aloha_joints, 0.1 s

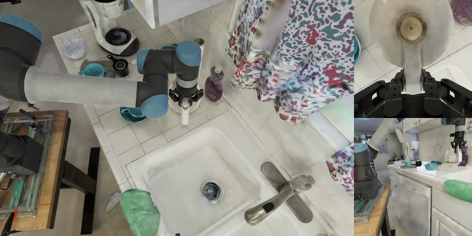R joints -183 -47 59 -101 -90 -89, 778 94 160, 0 0 -100, 100 -7 0, 27. Camera 703 -387 948, 4 46 -88, 100 -8 1
[-3.193, -0.825, 1.026, -1.765, -1.571, -1.553, 0.32]

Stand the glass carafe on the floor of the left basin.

[-3.209, -0.833, 1.039, -1.772, -1.572, -1.569, 0.00]
